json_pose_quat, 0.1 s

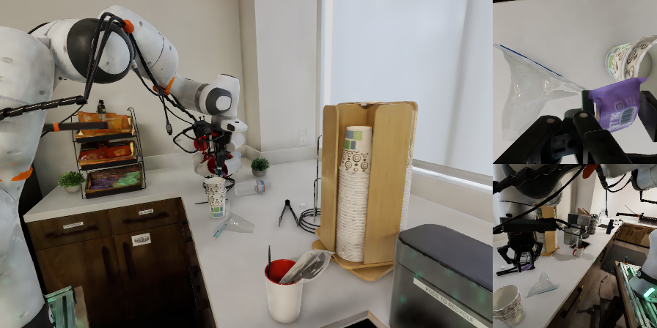R 601 285 233, -10 20 -98, 43 89 14, 40. Camera 138 -563 501, 56 79 -25, 81 -59 -5
{"arm": {"position": [0.601, 0.285, 0.233], "rotation": [0.069, -0.218, -0.970, -0.088], "gripper": 0.040}}

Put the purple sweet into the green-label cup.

{"arm": {"position": [0.615, 0.315, 0.232], "rotation": [0.127, -0.292, -0.944, -0.080], "gripper": 0.000}}
